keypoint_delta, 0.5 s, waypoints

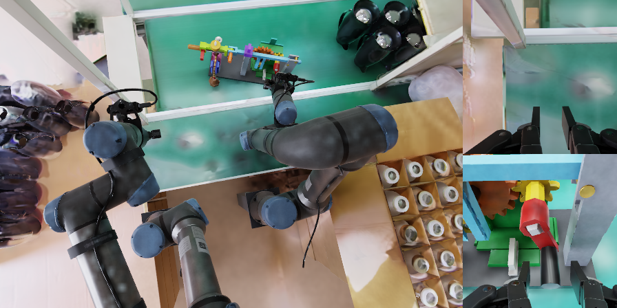R 291 914 493, 10 63 77, 99 0 -13, 42. L -233 734 170, -5 97 25, 98 0 18, 23. Camera 994, 8 99 15, 100 -8 0

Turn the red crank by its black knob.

R501505506541500495458500506 L500500500495500499504500501
